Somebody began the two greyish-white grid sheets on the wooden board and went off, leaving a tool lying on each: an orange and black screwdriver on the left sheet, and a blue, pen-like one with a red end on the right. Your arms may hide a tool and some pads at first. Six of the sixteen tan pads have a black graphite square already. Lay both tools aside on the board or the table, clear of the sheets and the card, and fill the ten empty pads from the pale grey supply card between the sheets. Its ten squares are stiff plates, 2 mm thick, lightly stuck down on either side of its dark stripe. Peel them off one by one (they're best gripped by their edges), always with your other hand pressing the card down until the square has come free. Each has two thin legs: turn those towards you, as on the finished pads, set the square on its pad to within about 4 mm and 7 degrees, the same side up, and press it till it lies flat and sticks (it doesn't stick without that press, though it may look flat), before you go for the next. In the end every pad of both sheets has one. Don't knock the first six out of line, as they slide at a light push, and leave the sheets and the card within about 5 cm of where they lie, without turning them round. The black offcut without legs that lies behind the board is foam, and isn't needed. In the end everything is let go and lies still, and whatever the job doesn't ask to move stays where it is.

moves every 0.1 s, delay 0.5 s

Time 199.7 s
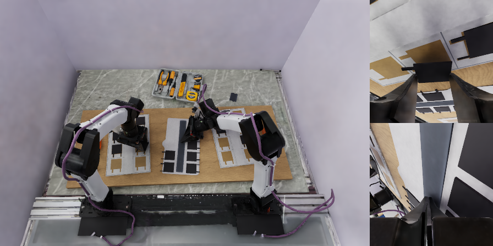C560 R502735364426568501568574499000 L457731355499600496526504596044

R505508501500501496500 L494494503504484500490
R505508501500501496500 L494495502504482500490
R505508501500501496500 L495493503504484500490
R505508501500501496500 L494492503505488500490
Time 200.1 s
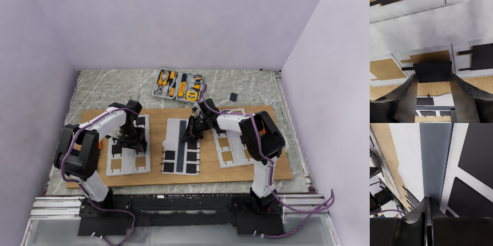C560 R502735364426568501568574499000 L456734355498600495509505599044

R505508501500501496500 L494492503504491501490
R505508501500501496500 L493492503504494501490
R505508501500501496500 L493492503504495501490
R505508501500501496500 L493492503504495501490
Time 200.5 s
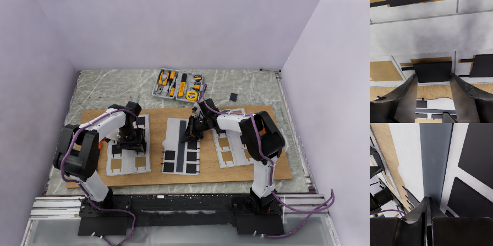C560 R502735364426568501568574499000 L455735355499600495498505600044

R505508501500501496500 L494492502504496501490
R505508501500501496500 L496492502503498501490
R505508501500501496500 L499494501
R505508501500501496500 L500497500
